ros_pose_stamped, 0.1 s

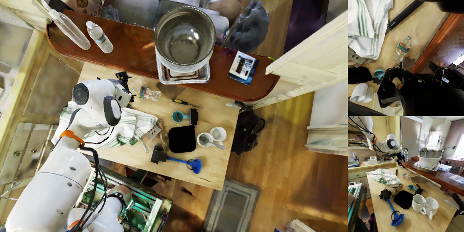R 619 161 198, 42 -7 -90, 76 58 31, 87. Camera 486 -137 989, 10 5 -99, 42 -91 0
pose: {position: {x: 0.6186, y: 0.1613, z: 0.1979}, orientation: {x: 0.455, y: 0.864, z: 0.067, w: 0.208}}
gripper: {position: 0.0874}

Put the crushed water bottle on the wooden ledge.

pose: {position: {x: 0.6090, y: 0.1300, z: 0.1352}, orientation: {x: 0.587, y: 0.788, z: 0.070, w: 0.172}}
gripper: {position: 0.0872}
